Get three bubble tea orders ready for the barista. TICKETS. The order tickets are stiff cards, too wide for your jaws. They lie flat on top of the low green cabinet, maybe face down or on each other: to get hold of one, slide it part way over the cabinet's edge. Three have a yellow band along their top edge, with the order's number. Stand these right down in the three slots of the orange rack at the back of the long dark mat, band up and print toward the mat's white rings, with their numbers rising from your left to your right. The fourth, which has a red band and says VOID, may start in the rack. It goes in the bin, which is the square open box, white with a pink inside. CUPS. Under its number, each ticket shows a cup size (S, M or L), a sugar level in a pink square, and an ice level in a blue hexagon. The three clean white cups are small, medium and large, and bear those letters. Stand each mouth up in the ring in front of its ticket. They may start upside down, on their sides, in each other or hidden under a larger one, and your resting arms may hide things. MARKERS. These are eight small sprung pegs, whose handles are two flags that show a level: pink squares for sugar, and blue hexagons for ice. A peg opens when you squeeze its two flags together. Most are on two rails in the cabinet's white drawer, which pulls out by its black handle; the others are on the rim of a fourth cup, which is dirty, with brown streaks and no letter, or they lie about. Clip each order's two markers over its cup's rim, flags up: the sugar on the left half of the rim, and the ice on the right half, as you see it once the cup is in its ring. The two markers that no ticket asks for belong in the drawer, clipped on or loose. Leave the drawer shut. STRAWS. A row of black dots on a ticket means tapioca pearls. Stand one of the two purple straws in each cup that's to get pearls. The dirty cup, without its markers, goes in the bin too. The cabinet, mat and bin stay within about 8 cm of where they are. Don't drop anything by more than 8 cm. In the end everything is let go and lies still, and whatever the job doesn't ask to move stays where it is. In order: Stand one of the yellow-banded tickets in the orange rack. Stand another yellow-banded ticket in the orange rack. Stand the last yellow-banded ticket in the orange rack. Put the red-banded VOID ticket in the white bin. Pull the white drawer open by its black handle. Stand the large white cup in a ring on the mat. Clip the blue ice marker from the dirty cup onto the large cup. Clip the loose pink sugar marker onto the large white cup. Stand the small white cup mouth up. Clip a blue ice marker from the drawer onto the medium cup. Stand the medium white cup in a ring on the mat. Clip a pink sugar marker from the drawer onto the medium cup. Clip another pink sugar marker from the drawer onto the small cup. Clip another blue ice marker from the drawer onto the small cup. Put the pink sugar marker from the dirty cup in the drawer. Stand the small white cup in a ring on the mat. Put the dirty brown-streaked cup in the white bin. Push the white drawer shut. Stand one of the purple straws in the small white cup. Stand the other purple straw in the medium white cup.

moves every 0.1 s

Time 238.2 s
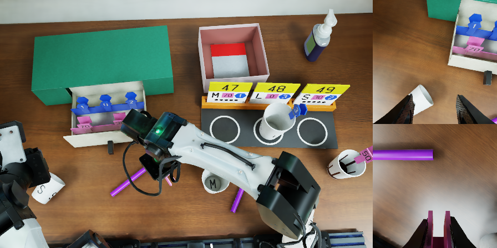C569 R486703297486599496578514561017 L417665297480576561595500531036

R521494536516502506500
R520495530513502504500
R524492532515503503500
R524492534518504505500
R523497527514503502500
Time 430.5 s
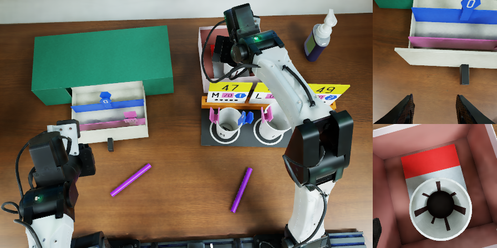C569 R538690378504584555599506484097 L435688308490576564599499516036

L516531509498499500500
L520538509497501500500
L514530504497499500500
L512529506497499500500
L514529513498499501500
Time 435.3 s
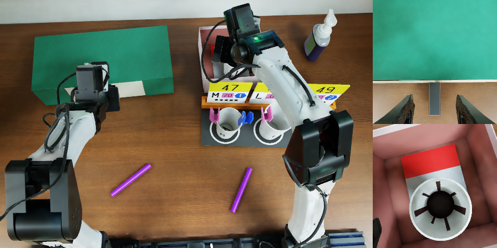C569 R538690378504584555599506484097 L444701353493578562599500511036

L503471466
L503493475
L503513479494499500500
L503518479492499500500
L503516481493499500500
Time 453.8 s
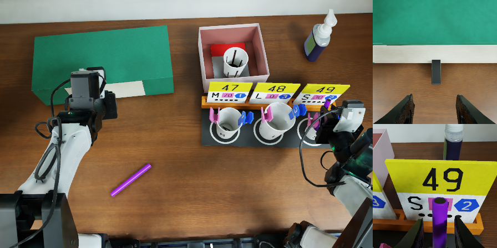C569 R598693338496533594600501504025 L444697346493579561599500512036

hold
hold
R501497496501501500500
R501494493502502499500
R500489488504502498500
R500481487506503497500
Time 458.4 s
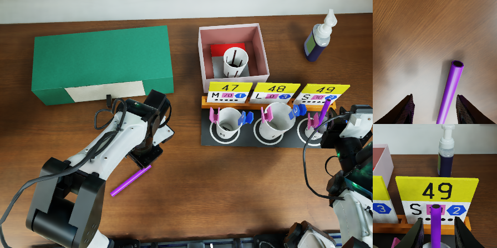C569 R599684333501527596600498500025 L471712305488599492572503431036

L507501499497506502500
L507500498497506502500
L507501497496506502500
L506501498496506502500
L507501499497506502500
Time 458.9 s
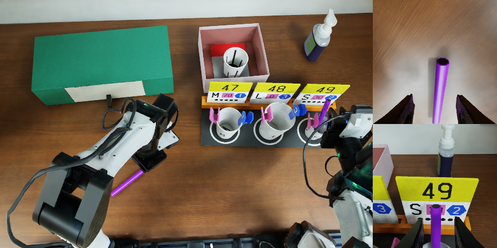C569 R599684333501527596600498500025 L473713302484598487567501426036

L507501499497506502500
L506501499497505502500
L504500501498504501500
L503499503
L502498505
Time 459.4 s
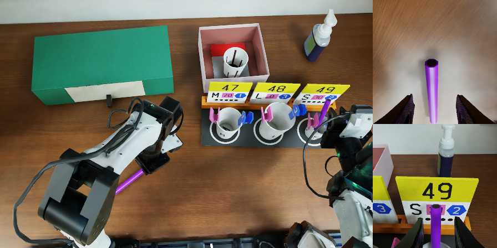C569 R599684333501527596600498500025 L474714300482597484564499423036

L502498505
L502498505
L502499503
hold
hold
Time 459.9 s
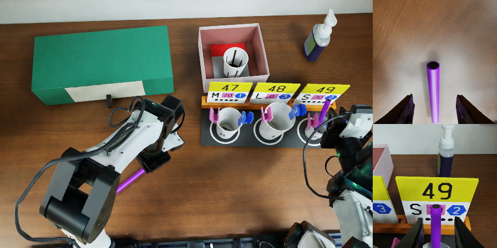C569 R599684333501527596600498500025 L475713301482597484563499422036

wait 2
L499505500
L498510499
L497515498
L496517496
L493517492
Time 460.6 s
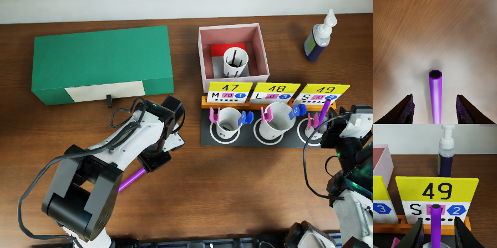C569 R599684333501527596600498500025 L475716302482597485562500422036

L494513493
L494512493
L494513494
L494514492
L494515492
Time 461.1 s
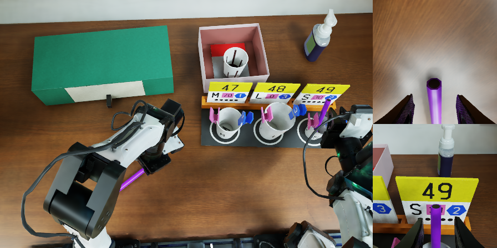C569 R599684333501527596600498500025 L475719302482597485562499421036

L494512493
L494509493
L495506494
L495506495
L495506495
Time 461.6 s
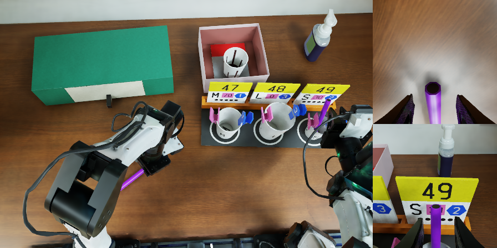C569 R599684333501527596600498500025 L475721301482597485562499421036

L495506495
L496504495
L497502498
L498501500
hold
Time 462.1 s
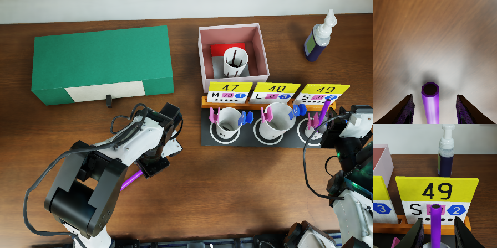C569 R599684333501527596600498500025 L474722300482597484562499421036

hold
L499500499500499500495
L500500500500499500495
L500500500501499500490
L500500501501499500490
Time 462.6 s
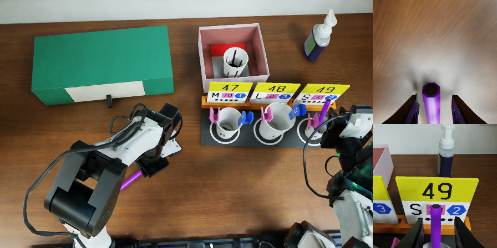C569 R599684333501527596600498500025 L474722300482597484562499422026

L500499500500500500490
L500499500501500500490
L500499501501500500490
L500499501501500500491
L500499501501500500493
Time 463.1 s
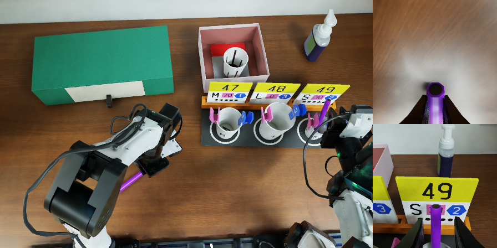C569 R599684333501527596600498500025 L474722300482597484562498422012

L500499500500500500494
L500499500500500501495
L500499501500500500495
L500494501501500500505
L501489500
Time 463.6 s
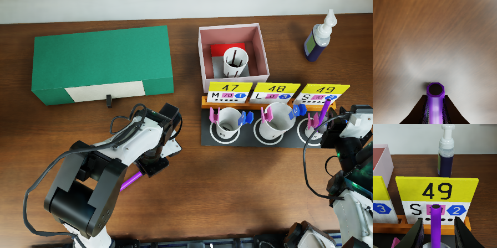C569 R599684333501527596600498500025 L473722300481597484562499422012

L501482501
L502475502
L504478506502499498500
L506484509504499497500
L506489507503499498500
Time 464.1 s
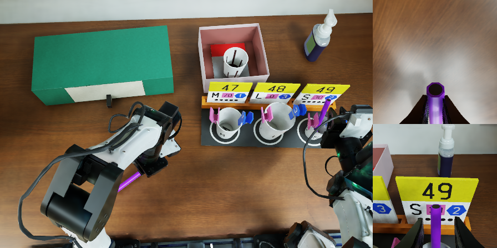C569 R599684333501527596600498500025 L473718299480596482562499422012

L505490506503499498500
L505490506503500498500
L505490506503500498500
L504491505
L503495503
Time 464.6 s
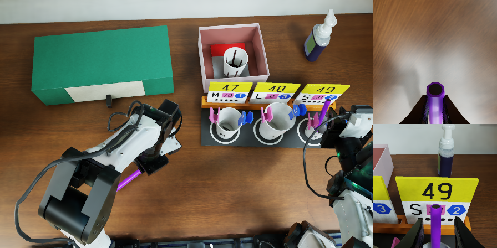C569 R599684333501527596600498500025 L473716300481597485562500422012

L502498501
hold
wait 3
L503490501503497498500
L504479503508494496500
L512467509513490493500
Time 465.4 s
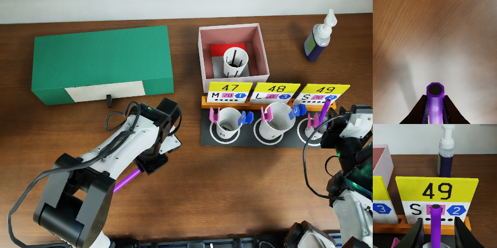C569 R599684333501527596600498500025 L474712301484598490565503424012

L519461513517488491500
L526461516517486490500
L531462516516486490500
L536462520516485490500
L539462522516484490500
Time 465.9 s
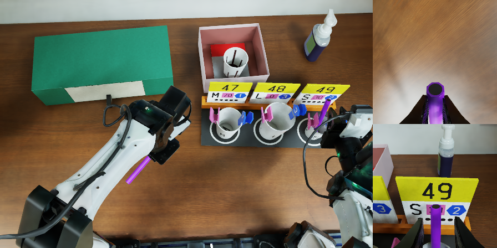C569 R599684333501527596600498500025 L485695309496599513577511437012

L541461525516484490500
L541461526516483491500
L541462529516483492500
L541467530515483494500
L540471531514483495500
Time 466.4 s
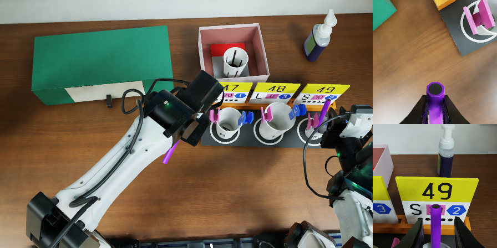C569 R599684333501527596600498500025 L504675320508593537588511454012

L540472532514483495500
L539472533516483495500
L539473533516483494500
L536478532517482495500
L533482531517482495500
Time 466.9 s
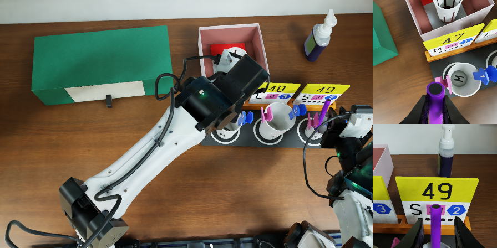C569 R599684333501527596600498500025 L522659332510581558596508473012

L529491528517482495500
L526496527518482494500
L520506523517483495500
L515515519516484496500
L507525514513486498500
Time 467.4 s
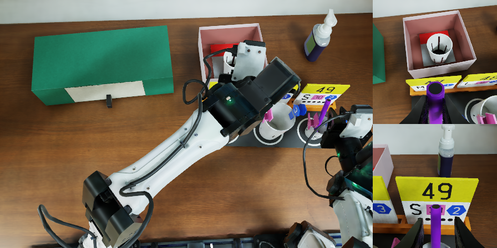C569 R599684333501527596600498500025 L533654340508563577600498492012

L500535508508489502500
L497532504505491503500
L497522503504493503500
L497517501503495503500
L498518501502497503500
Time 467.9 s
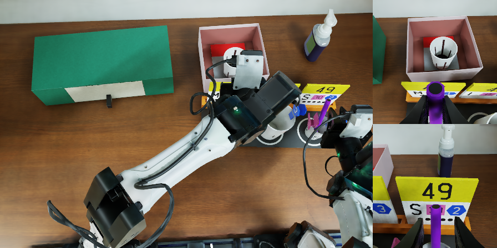C569 R599684333501527596600498500025 L533661342502558581600497500012

L498520500501498504500
L498519500501499504500
L498518500501499503500
L498516499500499503500
L497512499500499503500
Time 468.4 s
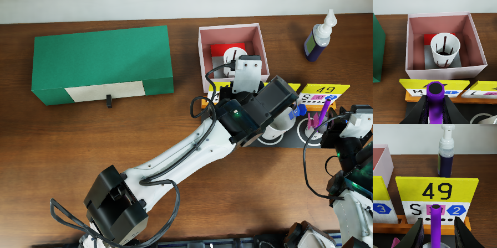C569 R599684333501527596600498500025 L533665342501558581600497500012

L498508499501499503500
L498508499501499503500
L498508499501499503500
L498509499501499503500
L498507499
L499504500
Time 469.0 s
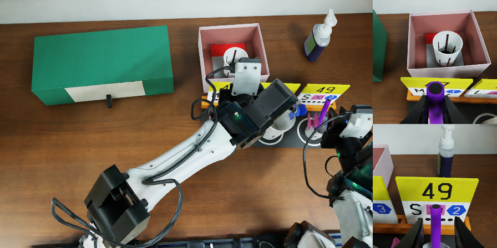C569 R599684333501527596600498500025 L533667342500558582600499501012

hold
hold
hold
hold
hold
L500506500
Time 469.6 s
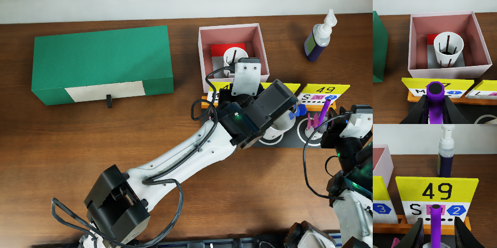C569 R599684333501527596600498500025 L532667342499557582600499502012

L500509501
L500517499
L500522498
L499526497
L499527496
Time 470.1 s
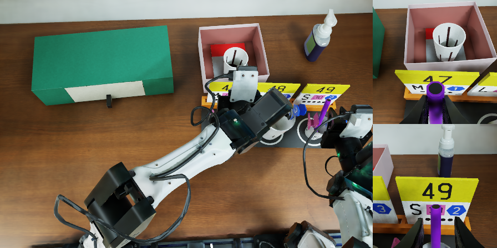C569 R599684333501527596600498500025 L533675342499557582600499501012

L500527496
L500528496
L500527496
L499526497
L499523497
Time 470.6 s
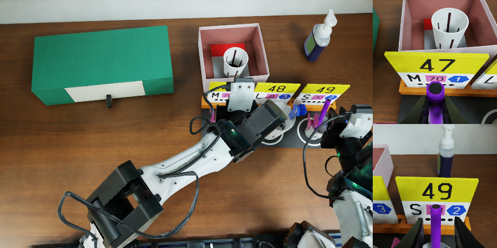C569 R599684333501527596600498500025 L533684340500556583600499501012

L499518499
L500518499
L501518500
L500520499
L500521499
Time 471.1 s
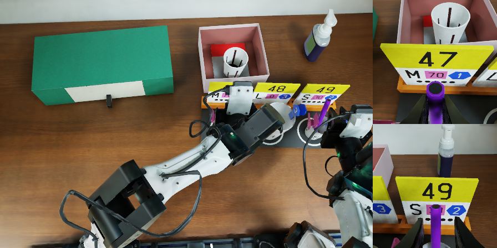C569 R599684333501527596600498500025 L533687340500556583600498501012

L500521498
L500521499
L500519499
L500516500
L500513500
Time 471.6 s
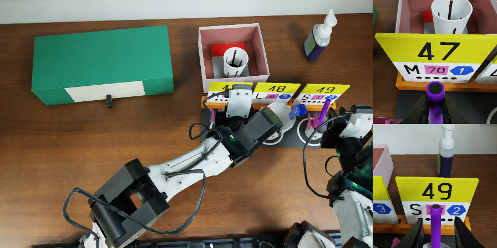C569 R599684333501527596600498500025 L533690339500556583600499500012

L500512500
L500511500
L500512500
L500510500
L500506500
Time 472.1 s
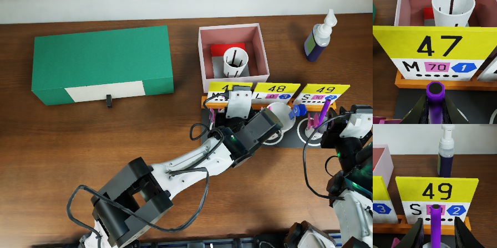C569 R599684333501527596600498500025 L533692339499557582600500501012

L500502500
L500503500
L500502500
L500502500
L501502500
L501502500
L501502500
L501502500
L501502500
L500502500
L501502500499500500514
L501502500499500500514
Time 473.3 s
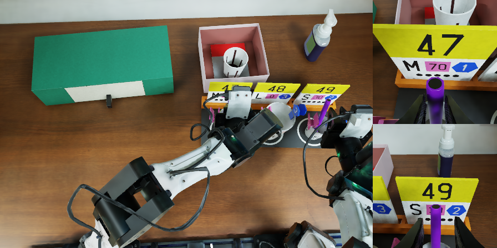C569 R599684333501527596600498500025 L533694339498557582600501502021

L501500500499501499508
L501491500
L501489500
L500489501
L500485498502500497500
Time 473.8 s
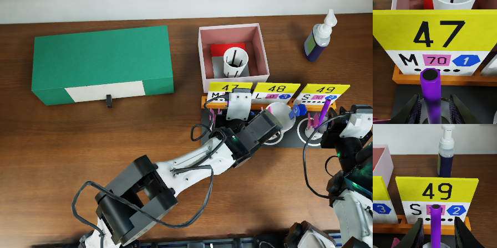C569 R599684333501527596600498500025 L533696339499559581600501501025

L500482495502501497500
L499477492503501497500
L499475488503502497500
L499471487502502498500
L498468488
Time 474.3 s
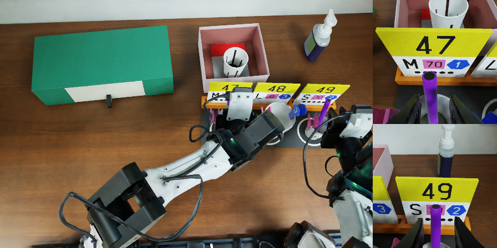C569 R599684333501527596600498500025 L533688336502558582600499499025

L498474493
L502478499503500496500
L504482501503500496500
L503485501503500497500
L503485501503500497500
L503485501503500497500
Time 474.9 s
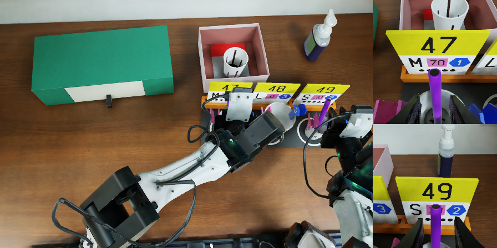C569 R599684333501527596600498500025 L532686335502558582600499498025

L503486501503500497500
L503489501502500497500
L502493501
L501497501
hold
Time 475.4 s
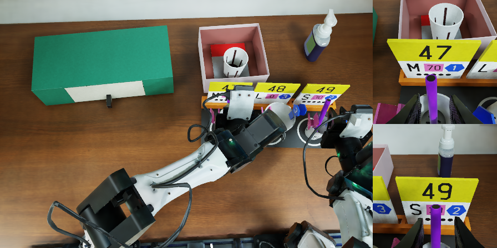C569 R599684333501527596600498500025 L533682335503556583600497498025

hold
hold
R503497495497502501540 L485499496499498500540
R506493490494505502540 L471497491499496500540
R507487492497505500540 L470498491498496501540
R513477493499508498534 L464504489497495502534
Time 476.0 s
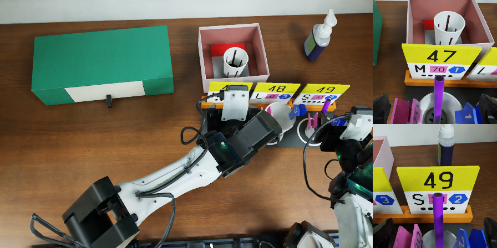C569 R598685330502535594600502497083 L529677332505555584600492499083

R515480489496509500523 L456511488495493504522
R517480486495511501507 L447514487494492505506
R515479492499508499500 L460511492496493503500
R515480491498509500500 L460509492496493503500
R514483487494510502500 L455512489495493504500
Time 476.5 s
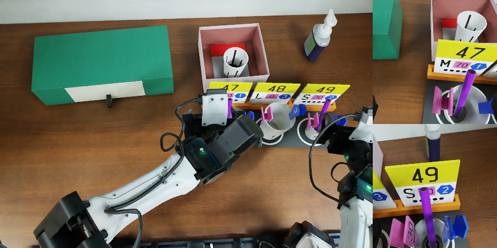C569 R602682325509544589599505488097 L516675328500557582600492505097

R516480485494511502500 L447513487494492504500
R515478491498509499500 L460511491495493503500
R515480490498509499500 L462511490495494503500
R514483486495510501500 L458515488494494504500
R516480483493511502500 L449515485493493504500
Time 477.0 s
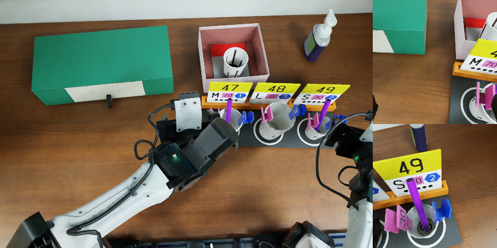C569 R605678319516555582597507476097 L501672324493559581599493514097

R514480489497509500500 L463513490494494503500
R514480489497509499500 L465513489494495503500
R514484486494509501500 L461516487492495503500
R516481483493511502500 L452516484492494503500
R514484489496509500500 L466514488493495502500
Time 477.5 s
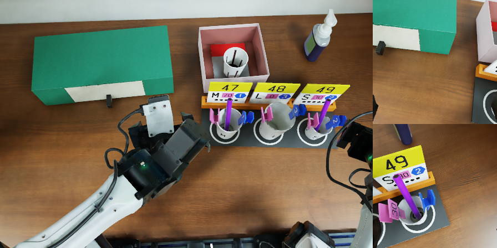C569 R609672314523562575594506466097 L486669320488560579597492521097

R514487489495509501500 L467515487493496503500
R514488485492509502500 L463518486491495504500
R516484483491511502500 L454516483491494504500
R514486489495508500500 L467515488493496503500
R514487488495508500500 L468516487492497504500
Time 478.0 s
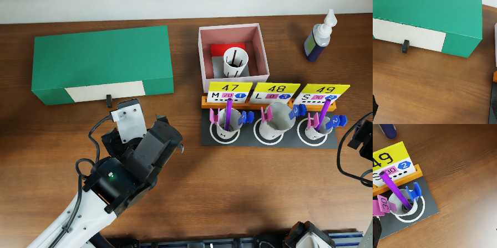C569 R613668309528570565590505457097 L473667316483561577595490529097

R513489484492509502500 L464519485490497505500
R515485482491510503500 L457518483489496505500
R513487489495508501500 L470516487491498504500
R510491494498506499500 L471517487491499504500
R505497496499503499500 L467519485489499504500
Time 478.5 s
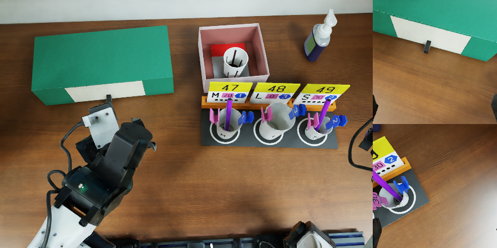C569 R616664304531576557586503449097 L459665312477563574592490537097

R504498497 L459518482488497504500
R503498498 L473517486490500503500
R502498498 L474519487489501503500
R502498498 L470520485488500503500
R502498498 L463519483487499503500
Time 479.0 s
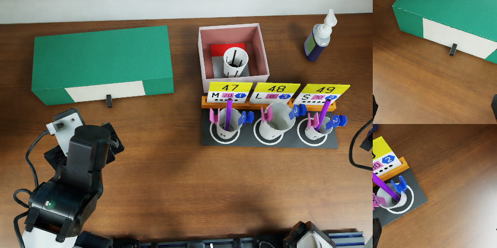C569 R617664304532577556586502448097 L443663307470565570589492546097

R501499499 L477519487489502502500
L478519488489503501500
L474518487488502500500
L467517485488500500500
L467514485488501499500
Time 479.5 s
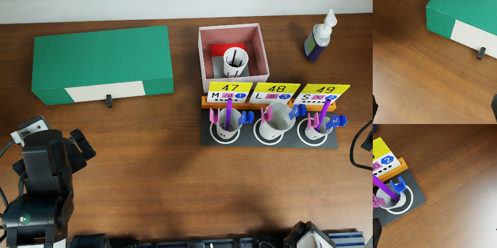C569 R617664303532576556585502448097 L428663301463568563584495554097

L468511487490502499500
L469506488491503498500
L470503490493504498500
L470502491493505497500
L472506493493505496500
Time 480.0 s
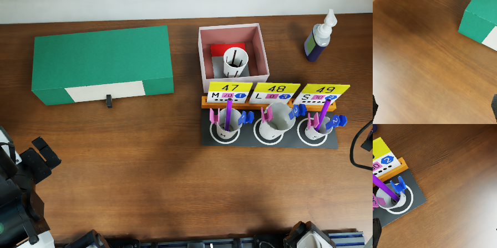C569 R617664303532577556585502448097 L410661294456570556578499562097

L482508497494506496500
L486507498495506496500
L487506498496505496500
L486505498497503496500
L488507498497503496500
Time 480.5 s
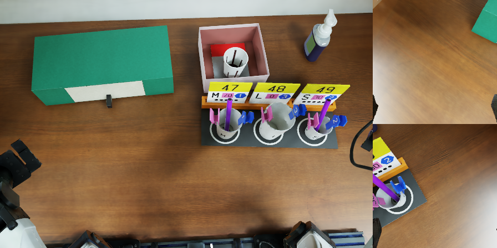C569 R617664303532577556585502448097 L402661292456573552578501563097

L491507499497503496500
L492507500497503496500
L493507500498503496500
L493507499498503495500
L494507499498502495500
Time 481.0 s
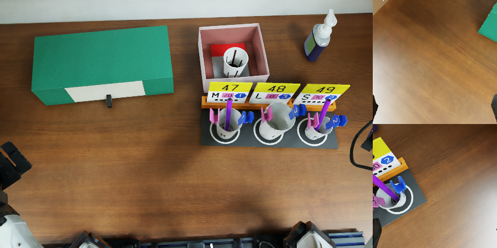C569 R617664303532577556585502448097 L398660291456574551577502564097

L494507500498503495500
L497509501498503495500
L499509501498503495500
L501509502499503495500
L501509502499502496500
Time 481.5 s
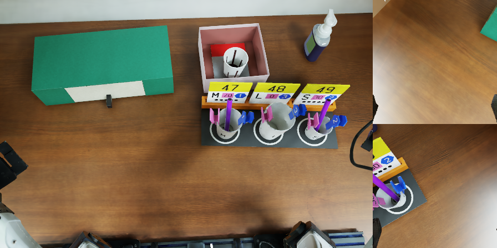C569 R617664303532577556585502448097 L396660290456574551577502563097

L501509502499502496500
L501509501499502495500
L501509501499502496500
L502506501499502497500
L502503501
L501503500
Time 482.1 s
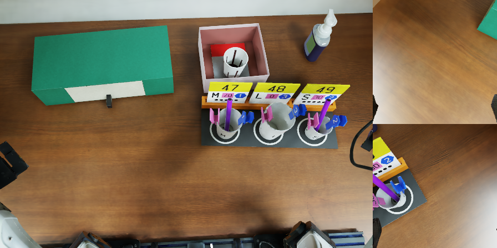C569 R617664303532577556585502448097 L396662291460576551579500562097

L500502500
L500502499
L500502499
hold
hold
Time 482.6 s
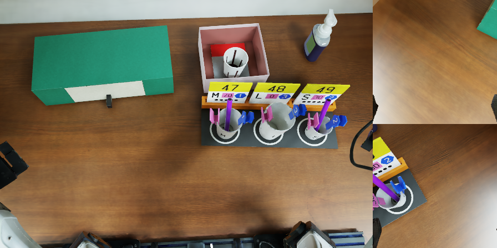C569 R617664303532577556585502448097 L396662291460576551579500562097

hold
hold
hold
hold
hold
